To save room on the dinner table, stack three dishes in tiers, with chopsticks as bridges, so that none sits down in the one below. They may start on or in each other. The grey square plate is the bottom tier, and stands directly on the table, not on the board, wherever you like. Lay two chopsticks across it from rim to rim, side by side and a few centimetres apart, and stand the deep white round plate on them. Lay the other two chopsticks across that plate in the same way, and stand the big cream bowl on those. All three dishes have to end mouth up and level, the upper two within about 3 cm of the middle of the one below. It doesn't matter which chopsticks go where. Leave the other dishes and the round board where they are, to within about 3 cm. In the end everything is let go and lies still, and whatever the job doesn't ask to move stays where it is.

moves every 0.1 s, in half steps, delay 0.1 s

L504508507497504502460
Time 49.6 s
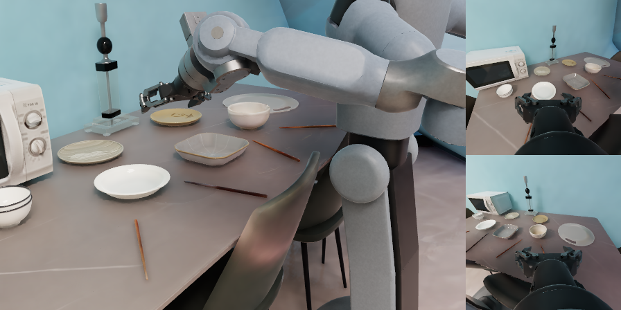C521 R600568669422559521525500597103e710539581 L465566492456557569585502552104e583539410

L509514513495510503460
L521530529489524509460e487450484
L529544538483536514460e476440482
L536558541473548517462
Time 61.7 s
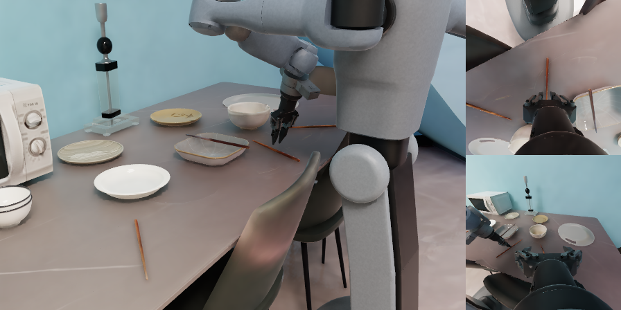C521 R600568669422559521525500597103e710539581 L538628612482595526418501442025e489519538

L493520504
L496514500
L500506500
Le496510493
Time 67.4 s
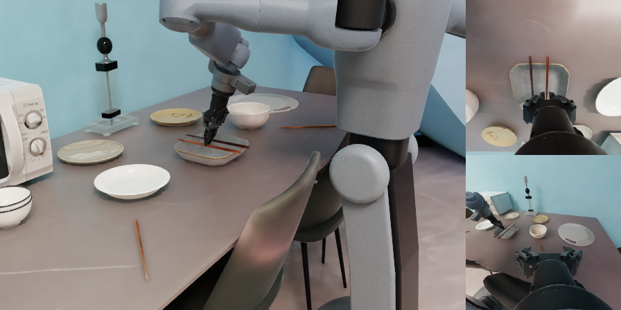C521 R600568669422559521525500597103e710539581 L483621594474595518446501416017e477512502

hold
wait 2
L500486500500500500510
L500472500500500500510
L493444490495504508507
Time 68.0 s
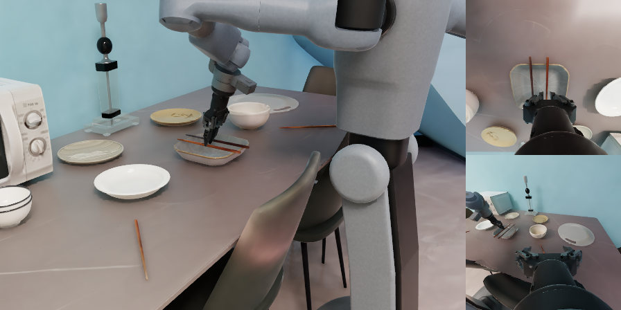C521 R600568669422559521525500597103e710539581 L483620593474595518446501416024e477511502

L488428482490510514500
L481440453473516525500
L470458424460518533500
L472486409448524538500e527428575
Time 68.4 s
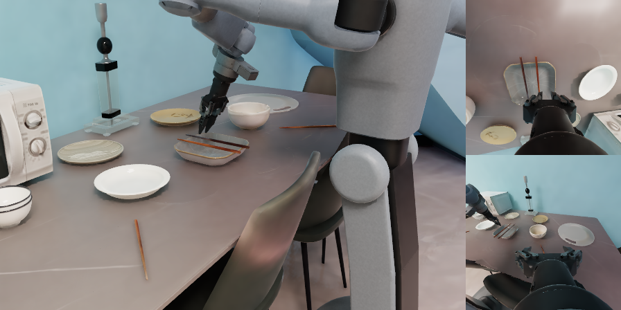C521 R600568669422559521525500597103e710539581 L479609585463593506442482421028e478503505

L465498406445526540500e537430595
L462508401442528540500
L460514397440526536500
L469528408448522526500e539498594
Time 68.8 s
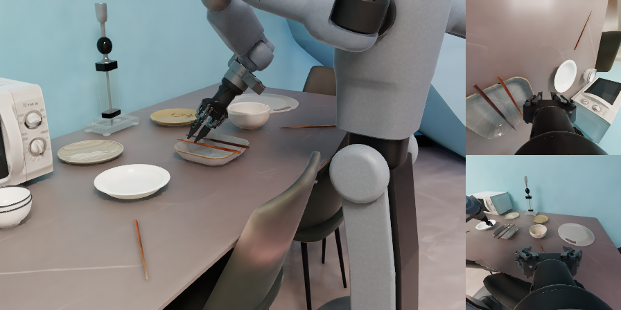C521 R600568669422559521525500597103e710539581 L472610566437576482441438448028e484494521

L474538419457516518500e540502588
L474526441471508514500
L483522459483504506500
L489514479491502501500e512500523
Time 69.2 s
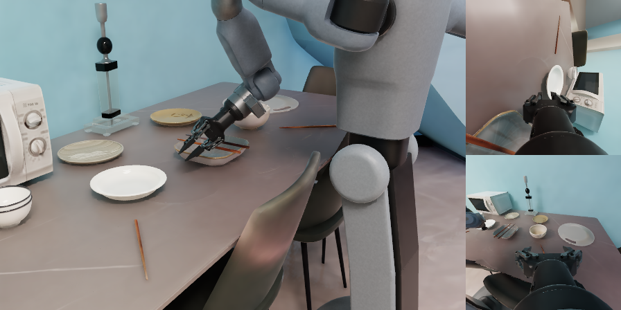C521 R600568669422559521525500597103e710539581 L467616551427561470445421473028e490496535

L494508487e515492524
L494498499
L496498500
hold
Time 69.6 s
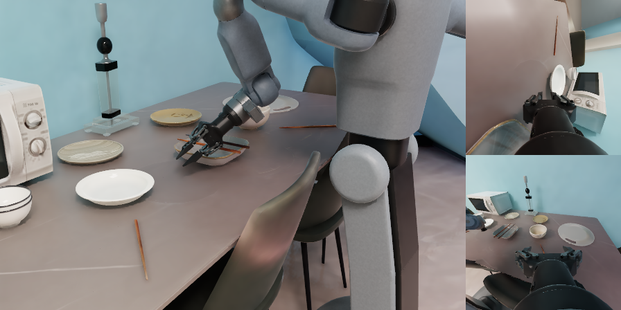C521 R600568669422559521525500597103e710539581 L466618548427560469445420476028e491496537

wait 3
L491498494
L481500486
L462502467
L448504453498500501500
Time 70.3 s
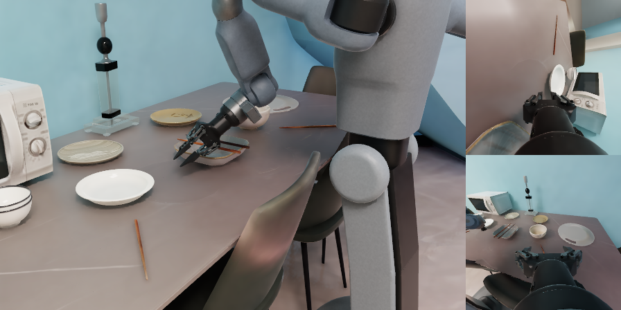C521 R600568669422559521525500597103e710539581 L464618547426560469445420475028e491495536

L441514450
L443524456
L444534465
L446540468
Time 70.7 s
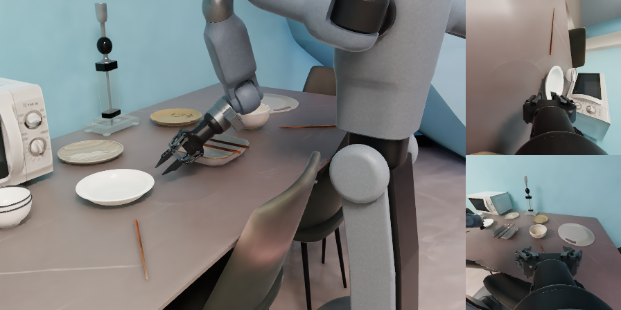C521 R600568669422559521525500597103e710539581 L452622538426560469445420476028e487496530

L459534477
L469524482
L483514492
L490510492
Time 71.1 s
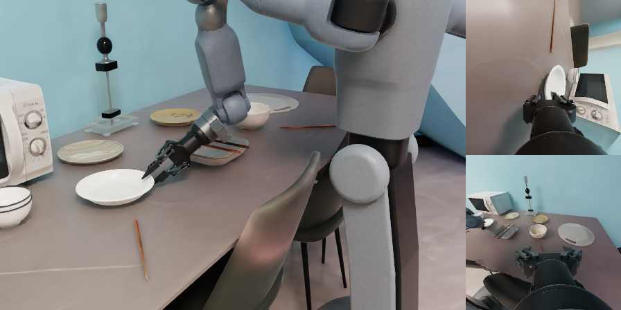C521 R600568669422559521525500597103e710539581 L444627535426560469446420476028e485500527

L497506495
L500504496
hold
hold
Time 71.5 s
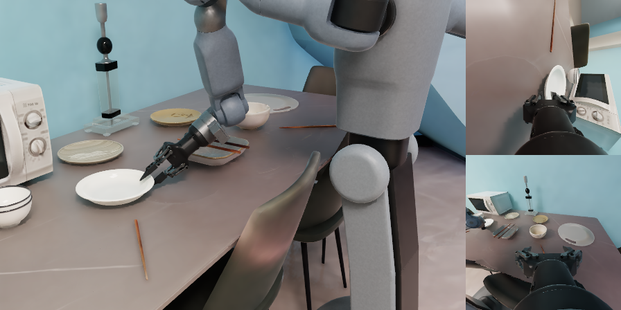C521 R600568669422559521525500597103e710539581 L444628534426559469446420476028e485500527

L501502497500500500472
L499502498500500500472
L500502500500500500482
L497498499500500500493
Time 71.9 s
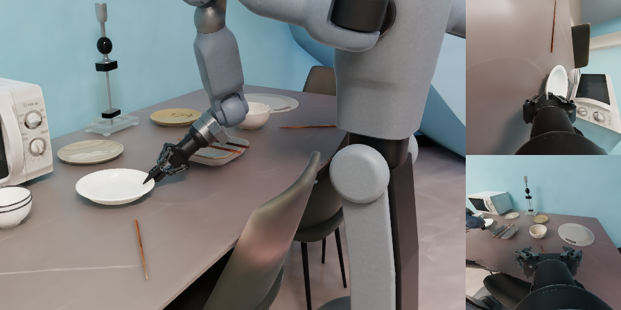C521 R600568669422559521525500597103e710539581 L444629534426560469445420476008e485501527

L497498499500500500493
L498498501500500500493
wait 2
L498488501
L498480501500502500493
L509464511500510500493
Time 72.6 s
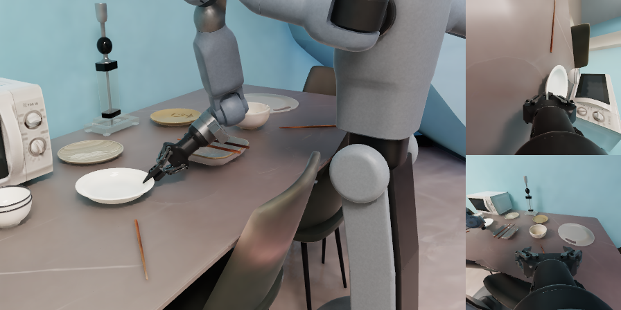C521 R600568669422559521525500597103e710539581 L444628534426560469445420476008e485499527

L522454519498518501493
L544450538498530501493
L561452554500540500493e513462501
L579462568499552498493e512470504
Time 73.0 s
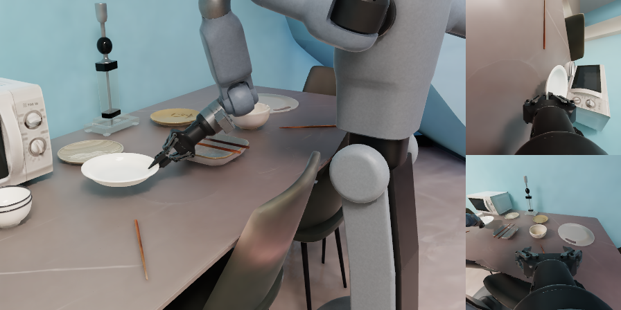C521 R600568669422559521525500597103e710539581 L449619540422559481443419485008e487492527

L590468573499562498493
L598478577499568498493
L595480574499568498493
L595486574497568499493e497500492
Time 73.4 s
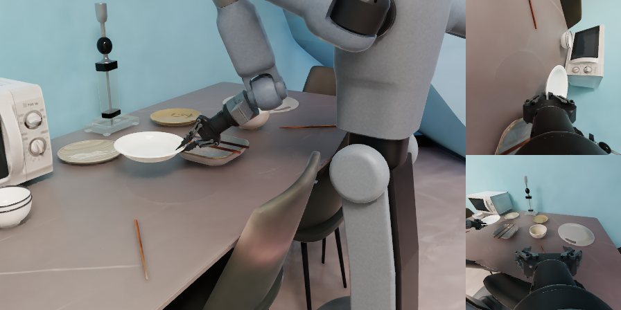C521 R600568669422559521525500597103e710539581 L466613557422559518442420512008e490486529

L595488574497568499493e488504477
L590494566499558498493
L586496563499552498493
L570496560500540500493e493506490
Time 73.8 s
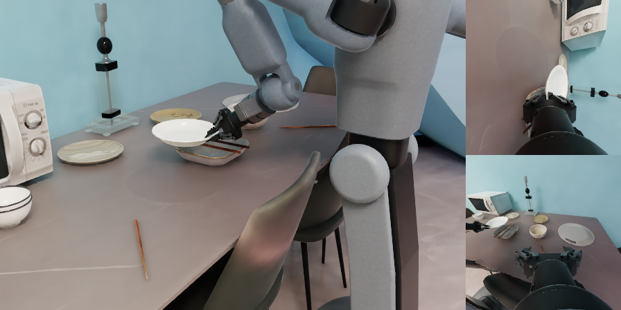C521 R600568669422559521525500597103e710539581 L484610573438560551453420537008e490486528

L559498550498530501493e479518475
L543506534499518498493
L535506528501512497493
L520508516500506500493e481528481
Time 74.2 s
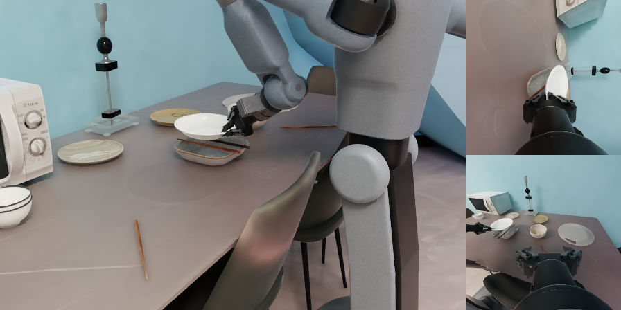C521 R600568669422559521525500597103e710539581 L495610582449560561462420546008e489487527

L512508511e475532473
L504508502
L503500505
L503498505
